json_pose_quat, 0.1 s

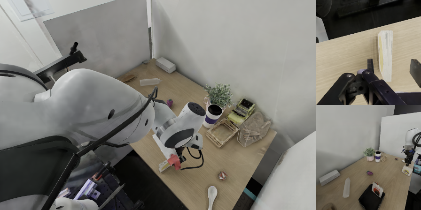R 433 -105 142, -26 6 -96, 27 96 -1, 56. Camera 212 -241 868, 45 43 -78, 70 -72 0
{"arm": {"position": [0.433, -0.105, 0.142], "rotation": [0.132, -0.138, -0.981, -0.012], "gripper": 0.056}}

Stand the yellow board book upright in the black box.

{"arm": {"position": [0.436, -0.106, 0.140], "rotation": [0.128, -0.125, -0.984, -0.017]}}
